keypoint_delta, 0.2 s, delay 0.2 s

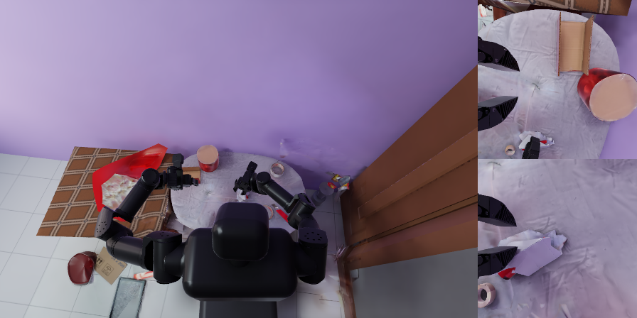R 18 1385 532, -20 98 3, 89 20 -40, 30. L -237 1221 509, 24 94 24, 97 -24 1, 38. Camera 1426, 1 88 48, 100 -1 0

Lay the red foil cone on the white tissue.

R496505500497499501505501498 L500500500504499500495501500
